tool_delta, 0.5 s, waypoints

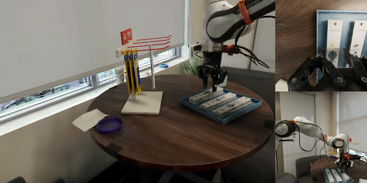R 293 336 755, 0 100 0, 51 0 -86, 47. Camera 386, -4 39 92, 100 9 0

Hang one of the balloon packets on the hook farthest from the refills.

R503501501501500501499
